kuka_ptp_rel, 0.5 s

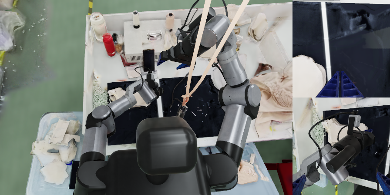R joints -92 -50 26 -70 -94 106 -44, 462 -100 421, 17 47 -86, 3 -88 -48, 103. L joints -73 16 -67 -55 55 53 31, 508 -62 35, 39 -27 -88, -7 -96 26, 5. Camera -27 24 1214, 40 -2 -92, -8 -100 -2

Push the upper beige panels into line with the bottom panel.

L: PTP_REL {A1 0.46, A2 -1.06, A3 -0.22, A4 2.15, A5 0.00, A6 -1.28, A7 0.95}
L: GRIP(4.8)
